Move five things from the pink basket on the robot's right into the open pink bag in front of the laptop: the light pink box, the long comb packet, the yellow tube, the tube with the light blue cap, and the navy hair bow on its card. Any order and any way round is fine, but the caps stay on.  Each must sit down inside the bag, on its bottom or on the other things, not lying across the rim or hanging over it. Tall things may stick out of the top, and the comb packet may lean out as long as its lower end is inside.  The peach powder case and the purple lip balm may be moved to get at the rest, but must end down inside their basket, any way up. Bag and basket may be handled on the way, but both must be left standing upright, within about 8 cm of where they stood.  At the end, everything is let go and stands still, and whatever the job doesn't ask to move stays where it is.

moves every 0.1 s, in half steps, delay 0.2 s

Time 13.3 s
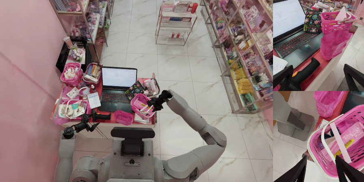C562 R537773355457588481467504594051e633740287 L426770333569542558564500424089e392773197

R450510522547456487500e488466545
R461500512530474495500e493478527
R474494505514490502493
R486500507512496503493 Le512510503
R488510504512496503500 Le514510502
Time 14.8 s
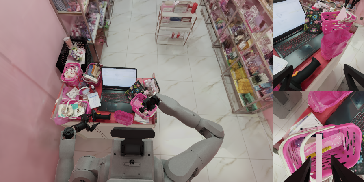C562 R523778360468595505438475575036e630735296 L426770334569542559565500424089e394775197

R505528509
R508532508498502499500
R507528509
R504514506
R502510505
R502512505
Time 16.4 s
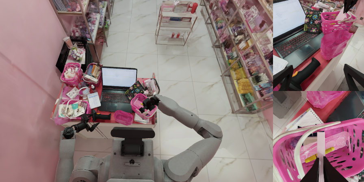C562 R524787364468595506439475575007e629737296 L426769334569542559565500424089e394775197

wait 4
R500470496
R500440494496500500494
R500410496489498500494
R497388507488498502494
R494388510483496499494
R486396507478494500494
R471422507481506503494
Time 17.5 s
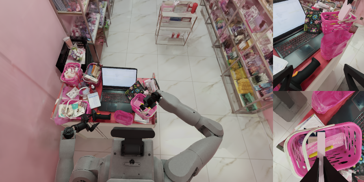C562 R525772361469595495437484576007e628734300 L426770334569542559565500424089e394775197

R462442504484518507494
R456468497486526507494e490478524
R451486493486528507494e492482518
R450488496488530508494
R444484499489530511494
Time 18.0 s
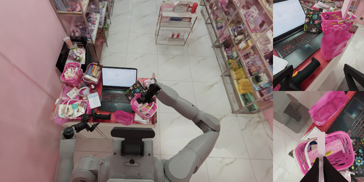C562 R517759360464592482448496585007e623730308 L426770334569542559565500424089e394775197

R441496491487530510494
R441506485485530509494
R440508482484528508494e476532505
R440504482485528511494e474534505
R441502486485530509494
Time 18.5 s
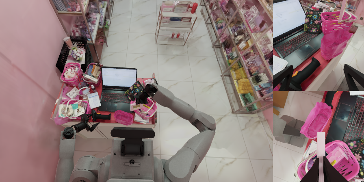C562 R503759359452586484477505597007e618734311 L426770334569542559565500424089e394775197

R441504485485530509494
R439512479483528510494
R441502486484532508494e519388543
R448486507488540508494e512398539
R450492505486540507494e504426532
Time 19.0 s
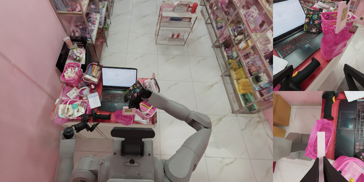C562 R488763355442580484496517598007e615735313 L426770334569542559565500424089e394775197

R455500494484534507494e495458522
R468502493490524504494e496468516
R474498494495514502494
R478488495497508503494
R479488498498508506494
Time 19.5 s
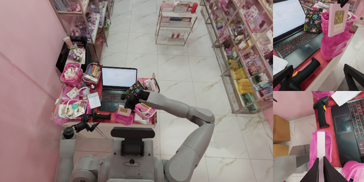C562 R482765355437577491517525595007e616725318 L426770334569542559565500424089e394775197

R482500491494508504494e497474512
R483506489495506502494e500462515
R484492498497506501494e497460518
R479472509502508505494
R488482504
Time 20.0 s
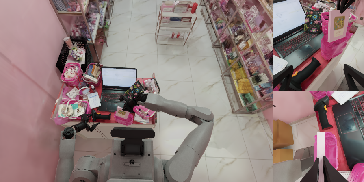C562 R477766354435576493525530592007e614723320 L426770334569542559565500424089e394775197

R496496494e500488504
R499498493e501486503
R499492497
R497482503
R497486501
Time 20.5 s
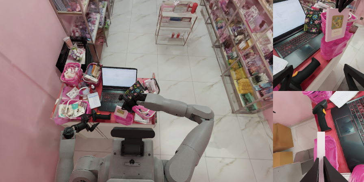C562 R476766354434575494527530592007e614720321 L426770334569542559565500424089e394775197

R498494499
hold
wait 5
R502530496498498495494
R505560493496496490494
R504558491496496490494
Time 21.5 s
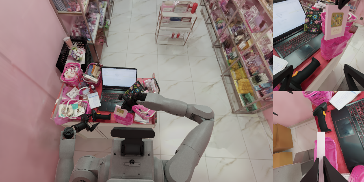C562 R476765354434575494526530592007e613720322 L426770334569542559565500424089e394775197

R503560493496498488494e487494512
R503566493496496488494e483496515
R503548499499496491494
R501546503499498491494
R505560493498496488494
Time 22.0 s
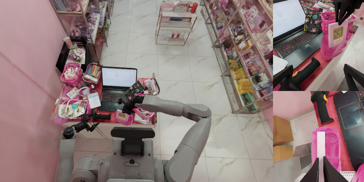C562 R477780351442581490526531592007e610720324 L426770334569542559565500424089e394775197

R503556493498496490494
R500546489496498494494
R500538496
R502534496
R503526497
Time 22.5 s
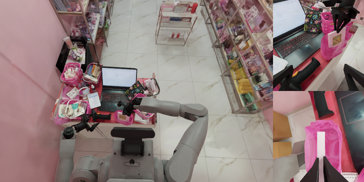C562 R477790350447584488526530592007e607723325 L426770334569542559565500424089e394775197

R502524496
R501522498
R501520498e497524492
R502520496e498524490
R502524494
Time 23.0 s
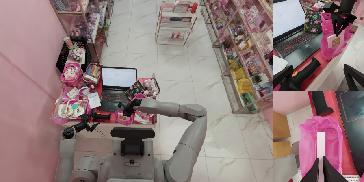C562 R477795350447584488526529592007e607725324 L426770334569542559565500424089e394775197

R505524498
R504514502
R500506500500500500514
R500504500500500500510
R500504500501500498507
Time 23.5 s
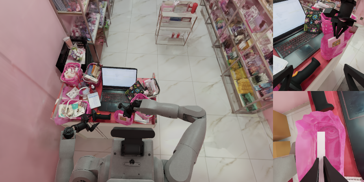C562 R478799349447584488526530592009e607728323 L426770334569542559565500424089e394775197

R500504500
hold
hold
R502504501
hold
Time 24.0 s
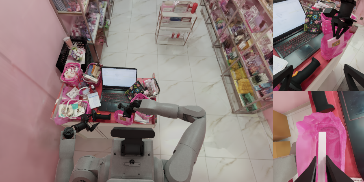C562 R477799349447584487526530592017e606729323 L426770334569542559565500424089e394775197

hold
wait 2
R506464502
R512426503
R531428519504506500500
R554450542512512496500
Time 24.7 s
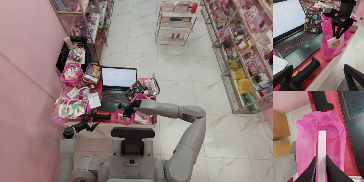C562 R478796348448585487526530592017e607728323 L426770334569542559565500424089e394775197

R559478540511514494500
R560488533509516493500
R558484533509516493500
R562482539511516494500
R542490524506510496500
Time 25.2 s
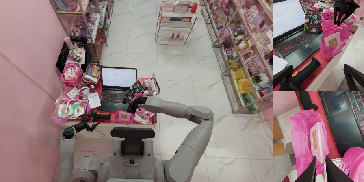C562 R489787357451587500536520591017e615722319 L426770334569542559565500424089e394775197

R543488526508510497506e525474487
R551484534511514494506e528472484
R560476542514516493500
R542484530508510497500
R541492526508510497500
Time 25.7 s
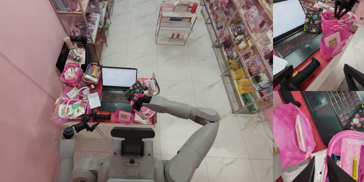C562 R501784365457589514547509588022e622718315 L426770334569542559565500424089e394775197

R551492534511514494500
R558492537511516494500
R561506536511516489500
R560524533511516485500
R536520517504510491500
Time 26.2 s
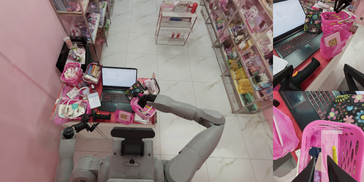C562 R513783374465590527557498582022e627716311 L426770334569542559565500424089e394775197

R526540504498506490500
R524552504499504487500
R526554506500504485500
R513544501498502488500
R507532503499502491500
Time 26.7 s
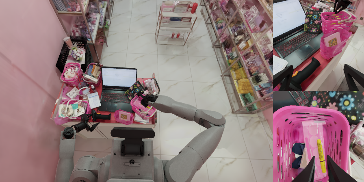C562 R523790379477592533562487577022e627718309 L426770334569542559565500424089e394775197

R506526502500502494500
R506524500500502494500
R507522499
R505518498498500495500
R504516502
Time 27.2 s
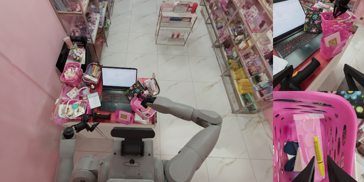C562 R525798380485593534563482576022e625720311 L426770334569542559565500424089e394775197

R502514501500500496500
R504516500
R503512497
R503506499
hold
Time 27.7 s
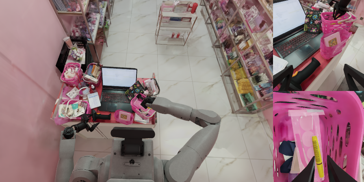C562 R526801381488593534562480576022e623721312 L426770334569542559565500424089e394775197

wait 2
R501522498495502491500
R503538497493502486500
R496532500493500486500
R491514507498500495500
R495506513
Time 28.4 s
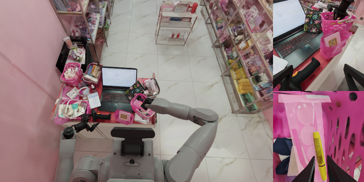C562 R528809378495595529562480576022e621721315 L426770334569542559565500424089e394775197

R500512506501500498500
R503512503
R501516498
R497516497
R499518497
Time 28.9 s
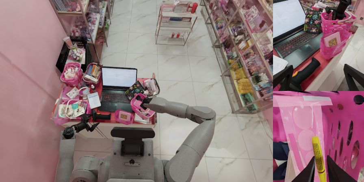C562 R527811381497596530561478576022e618720318 L426770334569542559565500424089e394775197

R499518497e498520495
R498512499e498518495
R498508495496500500487
R502504496496500498487
R503500499498500499493
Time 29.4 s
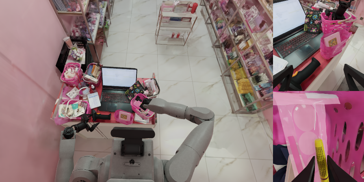C562 R526814380497595530561478576019e617723317 L426770334569542559565500424089e394775197

R501500498500500500493
R499500497500500500493
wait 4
R498476499503500508490
R496452500509500515490
R487430501507496525490e542498461
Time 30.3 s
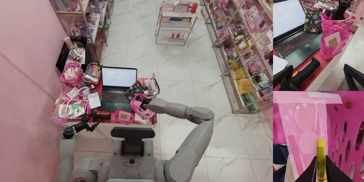C562 R526814380497596529561479576016e618723317 L426770334569542559565500424089e394775197

R476416510503494534490e542498461
R477416503502494533490
R480424492499492528490
R479400498505490524490
R481380505513490521490e530474475
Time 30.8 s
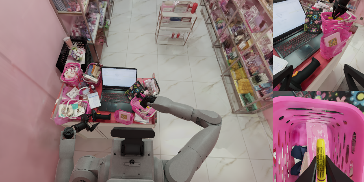C562 R520797378472592529561494579016e625720310 L426770334569542559565500424089e394775197

R469394496511488515490e516482487
R461432475502488512490
R448478459491486505490
R437498454488486502490
R432504459489488500490
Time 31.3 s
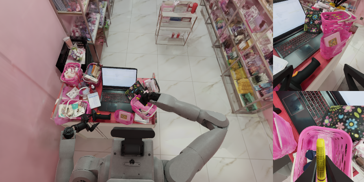C562 R513776376456585528554500584016e629715308 L426770334569542559565500424089e394775197

R433510457487488499490
R438514457487488499490e462498540
R436516456489488500490e460496540
R458506476496492500490
R457500484497492501490
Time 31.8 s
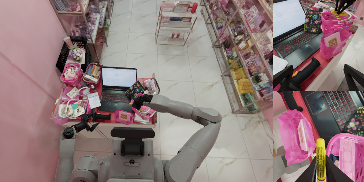C562 R498780363454588512544511589016e622717315 L426770334569542559565500424089e394775197

R450508475494492500490
R445516466489492500490
R454512470493492501490e464496529
R464512477494492500490e470490525
R467504484496494498490
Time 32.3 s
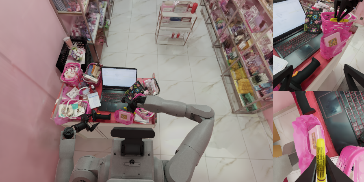C562 R485783354453588501537518591016e613718322 L426770334569542559565500424089e394775197

R467496495497496501490
R470500488
R479504489497496501490
R484504491e484492513
R486504492498498499490e487490512
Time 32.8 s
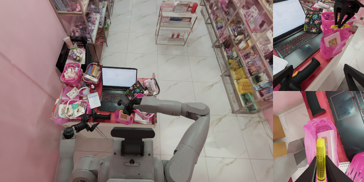C562 R479784351453588497534522591016e608718326 L426770334569542559565500424089e394775197

R485500494498496499490
R483494499
R485498500
R489498500500498500490
R493498501
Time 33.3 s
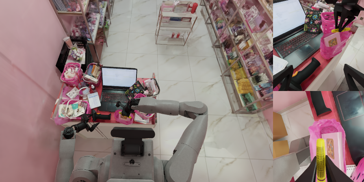C562 R476786348454589493532524592016e605718328 L426770334569542559565500424089e394775197

R497496503
R497496501
hold
hold
hold
hold
